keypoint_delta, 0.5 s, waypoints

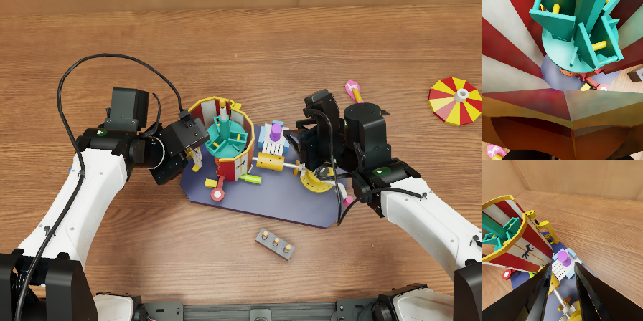R 105 748 327, -61 56 57, 77 23 60, 33. L -115 772 280, 43 86 26, 51 0 -86, 8. Camera 886, 0 94 33, 100 0 0

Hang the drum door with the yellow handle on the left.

R500500500496498497503501502 L499504499496500504504500491
